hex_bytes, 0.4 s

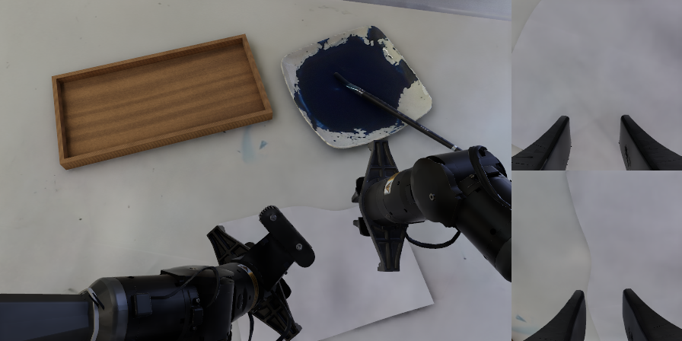R 154 548 177, -13 97 19, 1 20 -98, 25. L 17 579 94, 28 92 26, 62 3 -78, 34. Camera 644, 0 92 40, 100 0 0

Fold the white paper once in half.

6CC7458EB6BE7CB716B127357B47EF87C8426ACAAF
